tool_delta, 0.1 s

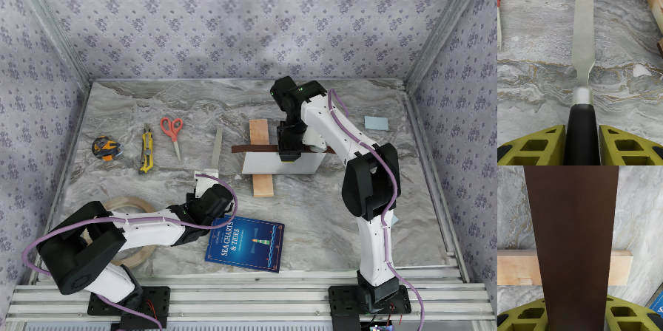R 102 845 519, -11 99 0, 5 1 -100, 22. L -109 911 428, 4 64 77, 100 1 -6, 20. Camera 971, 0 87 49, 100 0 0

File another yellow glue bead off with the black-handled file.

R497497508499500502478 L494545508502502498480
